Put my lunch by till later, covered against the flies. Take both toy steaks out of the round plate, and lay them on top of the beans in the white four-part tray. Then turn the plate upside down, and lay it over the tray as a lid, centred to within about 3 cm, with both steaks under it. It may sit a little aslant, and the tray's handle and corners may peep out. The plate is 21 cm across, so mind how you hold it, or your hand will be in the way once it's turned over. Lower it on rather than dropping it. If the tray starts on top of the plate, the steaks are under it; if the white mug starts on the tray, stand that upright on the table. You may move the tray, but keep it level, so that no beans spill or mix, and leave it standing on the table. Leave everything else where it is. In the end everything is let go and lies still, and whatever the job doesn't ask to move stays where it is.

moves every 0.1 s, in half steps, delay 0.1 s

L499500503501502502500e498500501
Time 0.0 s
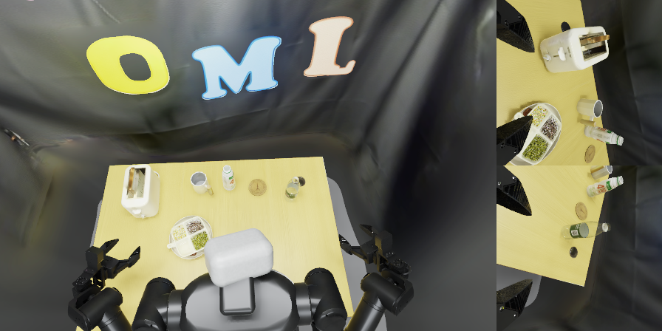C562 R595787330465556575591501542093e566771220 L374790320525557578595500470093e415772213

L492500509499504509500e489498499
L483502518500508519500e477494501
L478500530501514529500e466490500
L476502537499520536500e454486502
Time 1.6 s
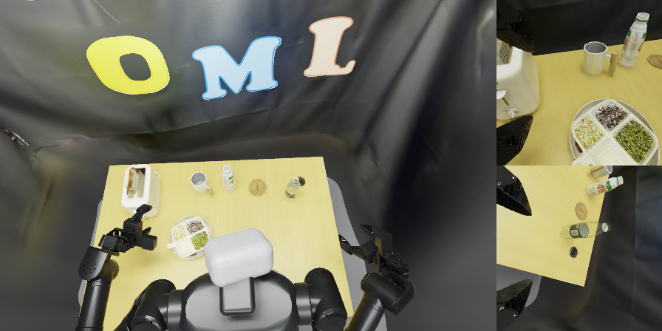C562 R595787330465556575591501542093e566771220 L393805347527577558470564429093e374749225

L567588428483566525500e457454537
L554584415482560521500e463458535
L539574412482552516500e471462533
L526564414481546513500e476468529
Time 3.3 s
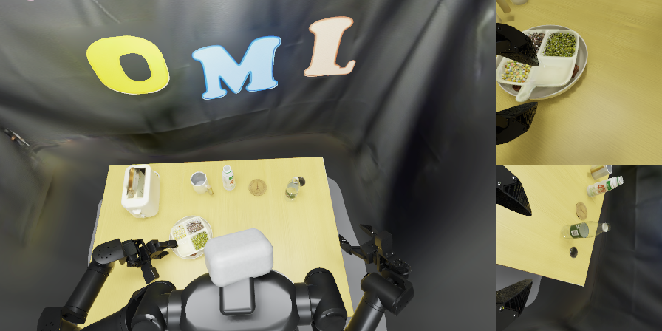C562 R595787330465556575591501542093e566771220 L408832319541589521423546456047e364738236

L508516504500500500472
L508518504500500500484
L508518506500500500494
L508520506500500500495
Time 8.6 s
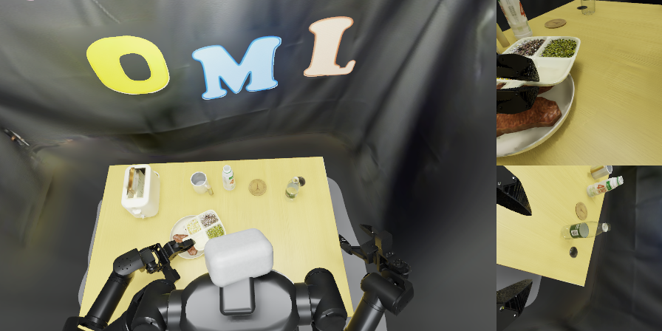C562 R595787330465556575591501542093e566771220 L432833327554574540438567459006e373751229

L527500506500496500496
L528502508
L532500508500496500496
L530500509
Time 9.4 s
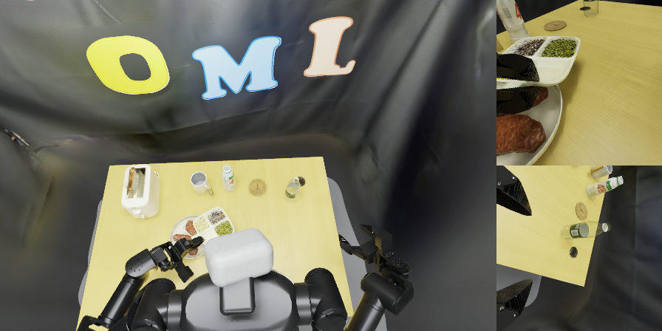C562 R595787330465556575591501542093e566771220 L443833330552574543440567456006e378758229

L527500506
L530500507500496500496
L532500508
L533498510500496500496
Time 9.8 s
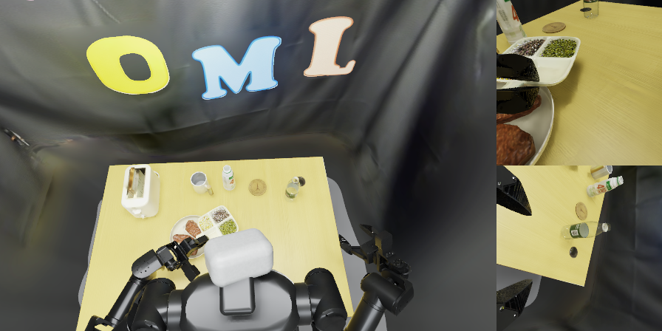C562 R595787330465556575591501542093e566771220 L448833331550574544441567455006e382761229

L532500508500496500496
L532500508499496498496
L532500508499496498496
L528500508
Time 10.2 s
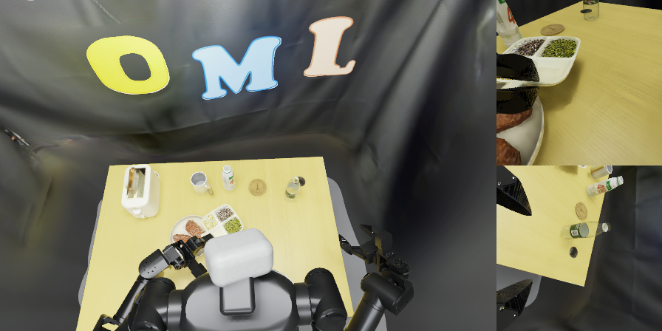C562 R595787330465556575591501542093e566771220 L453833333549575545442567453006e386765229

L530498507502496499496
L530498507
L534498508499496498496
L532498508499494498496
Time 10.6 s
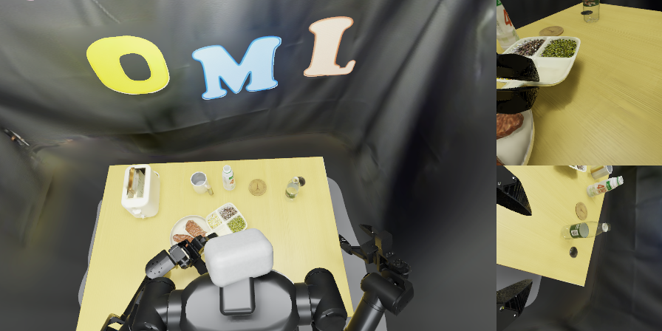C562 R595787330465556575591501542093e566771220 L459833334548574546443567452006e390768229

L533498510
L534498508500496500496
L533498510
L530498507500496500496
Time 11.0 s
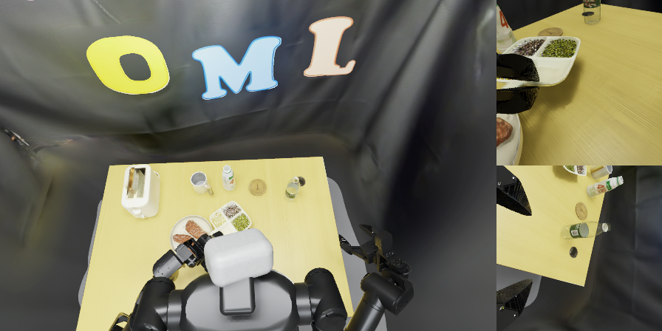C562 R595787330465556575591501542093e566771220 L464833336547575548444567450006e395772230

L528498508
L530500507501496497496
L532498508501496497496
L532502507500494500496
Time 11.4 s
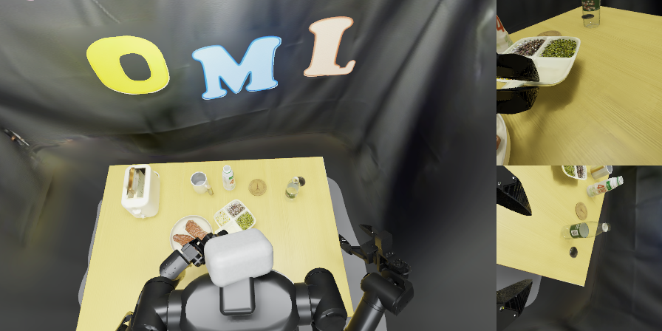C562 R595787330465556575591501542093e566771220 L469833337546574549446567449006e400775230

L534500508
L536500507499496498496
L532500508
L527502506498496501496
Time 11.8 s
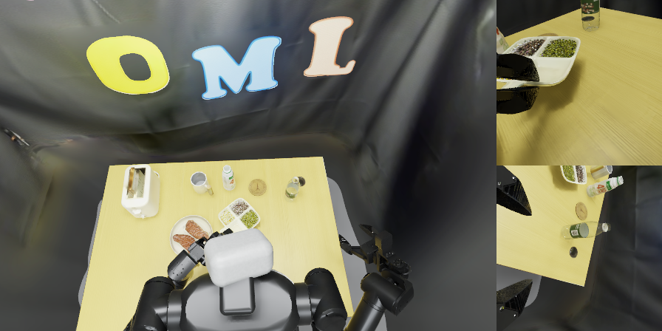C562 R595787330465556575591501542093e566771220 L475833339544574551447567448006e405777231

L516512503
L509524501
L500532500
L502532499
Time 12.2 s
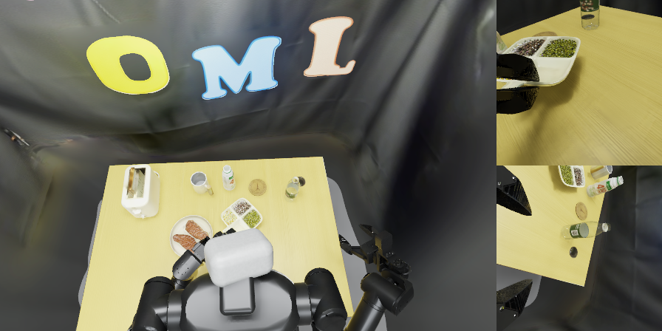C562 R595787330465556575591501542093e566771220 L477836340543574551448567447006e408778232

L502532499
L504532499
L504532499
L504524499
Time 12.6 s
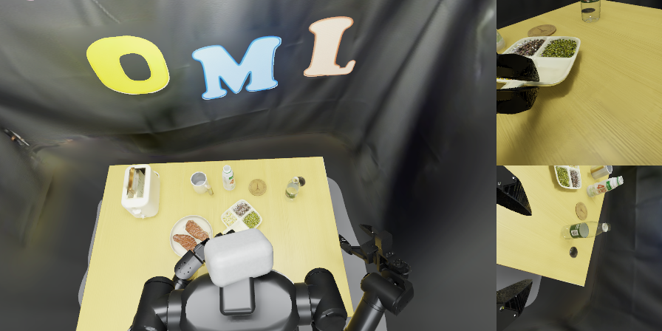C562 R595787330465556575591501542093e566771220 L477842340543574551448567447006e408779232

L504516499
L504512499
L504508499500500500514
L504504499500500500510
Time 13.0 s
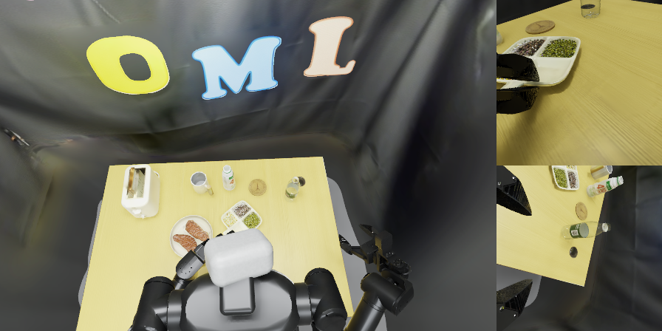C562 R595787330465556575591501542093e566771220 L477845340543574551448567447007e409779233

L504502499500500500507
L503502497
L503504497
L503504497
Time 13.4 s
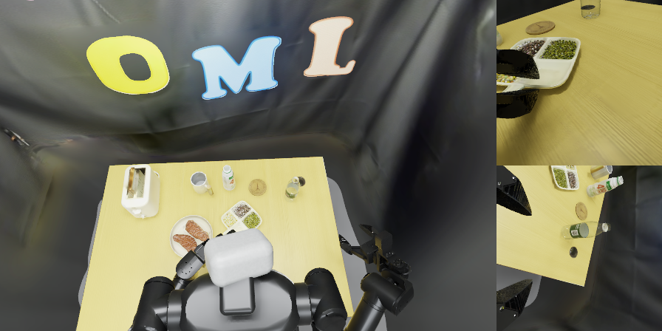C562 R595787330465556575591501542093e566771220 L477844340544574551448567447014e409779232

L501504497
L495494491
L489484487
L484478484
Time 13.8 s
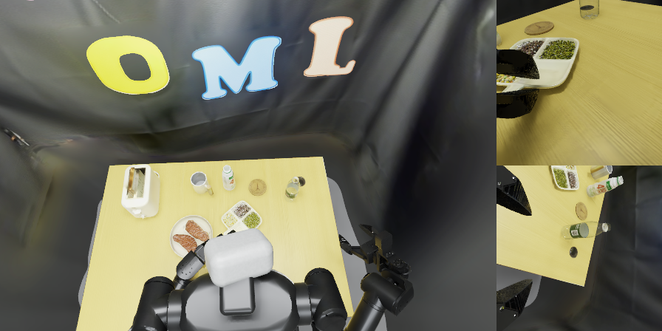C562 R595787330465556575591501542093e566771220 L477843338544574551448567447014e408778231

L483480487
L486478490500500500540
L489474493500500500540
L492472496501500502538
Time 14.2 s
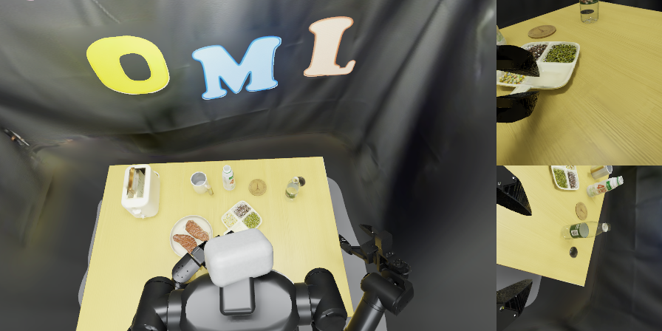C562 R595787330465556575591501542093e566771220 L475838336544574551448567447041e406777229

L494472496501500502520
L492472496500500500508
L492472494
L492474494
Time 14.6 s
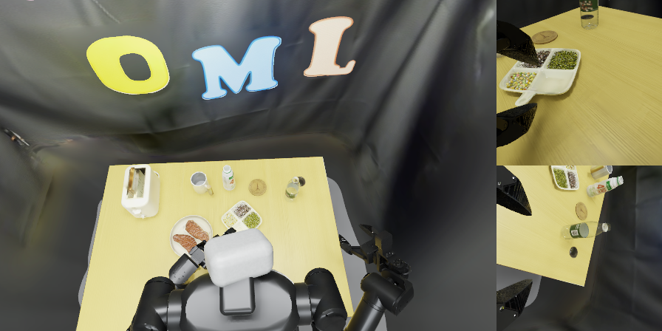C562 R595787330465556575591501542093e566771220 L474832335544574551448567447060e405776228

L495484497
L496496499
L496502499
L496502499
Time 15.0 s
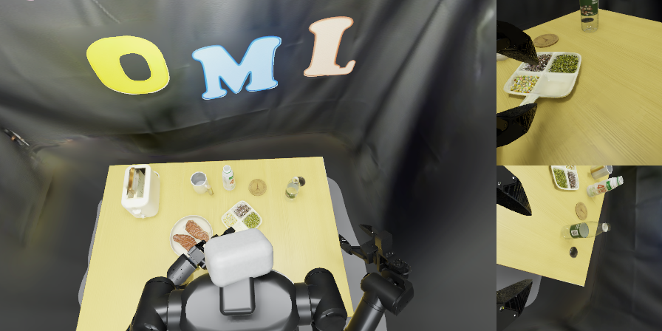C562 R595787330465556575591501542093e566771220 L474830335544574551448567447060e404775227

L496500499
L496500499
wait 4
L503498503e498502507
L509492514497500499500e491504524
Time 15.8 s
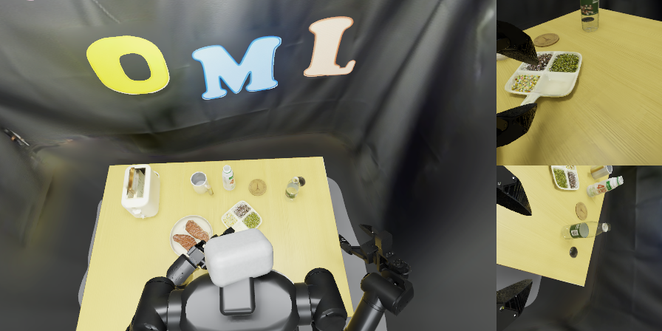C562 R595787330465556575591501542093e566771220 L473831335543574551448567447060e403776229

L519482527495500497500e481508550
L522478535493500498500e469508573
L524482534490502501500e460502591
L511490528483502506500e454494605
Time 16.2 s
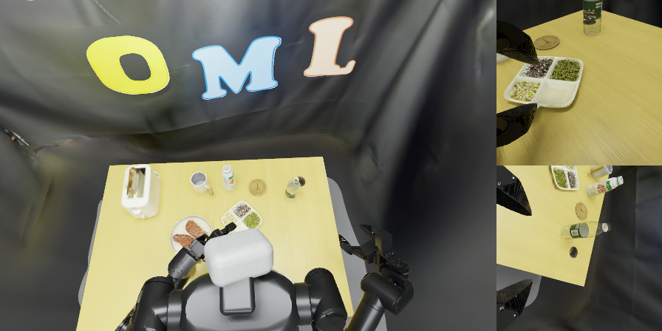C562 R595787330465556575591501542093e566771220 L477827341544577546450564442060e398776241

L494502521477500512500e451482613
L469512514472496518500e447468616
L442522504470494524500e447456610
L413526497468488530500e448444599
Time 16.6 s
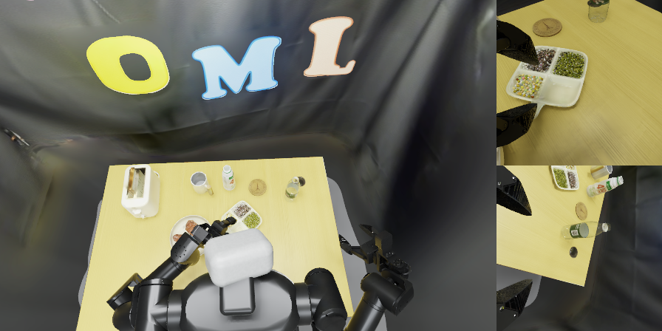C562 R595787330465556575591501542093e566771220 L471829342534589530447544428060e388770261

L392526491464484533500e451436588
L378518487466480532500e455434574
L377510485470478531500e459436555
L389502483475478527500e469444540
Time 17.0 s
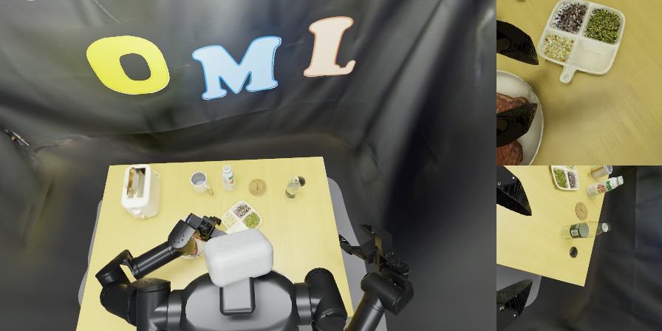C562 R595787330465556575591501542093e566771220 L448833338511599508453513413060e380759276

L413498486482482521500e477458526
L447496492489490512500e486474515
L479498499497496505500e494488506
L494500502
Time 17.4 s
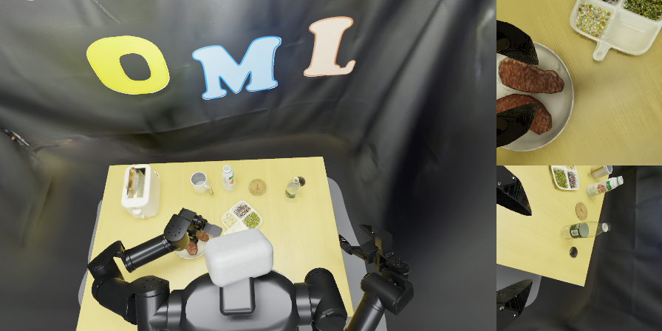C562 R595787330465556575591501542093e566771220 L436833336501600500460500408060e376753280

hold
hold
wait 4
L501512502500504500500
L501524504500508500500
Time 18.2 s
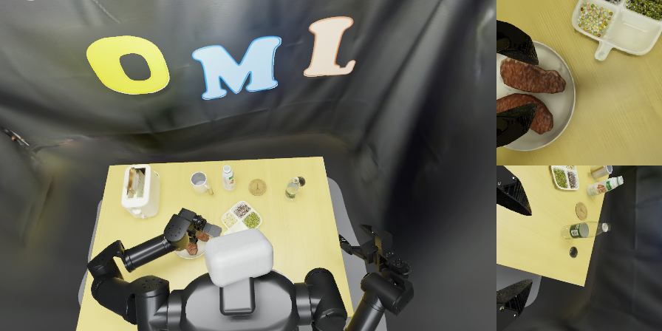C562 R595787330465556575591501542093e566771220 L436834337501600501459501409060e376753281

L503532503498508501500
L505532503498508501500
L505528503498508501500
L502526499
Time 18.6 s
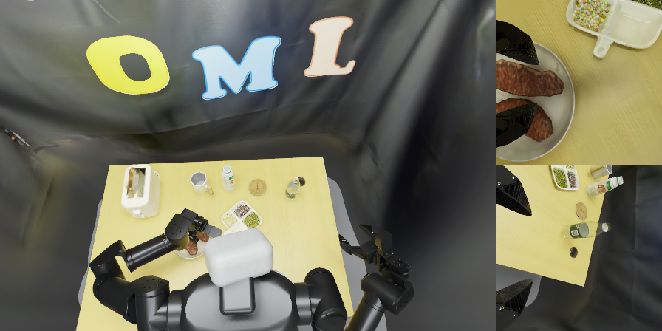C562 R595787330465556575591501542093e566771220 L436839338500600500454500411060e377754281

L504528499
L503532497
L503534495
L501522496499500498472
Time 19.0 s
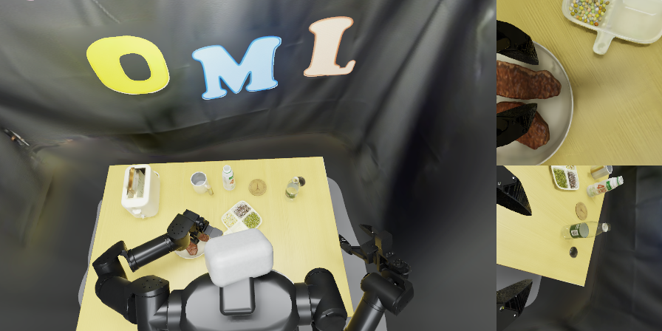C562 R595787330465556575591501542093e566771220 L437845338500600500453500412060e378755281

L503508497499500498472
L501502497498500501478
L500502500500500500490
L500502500500500500490
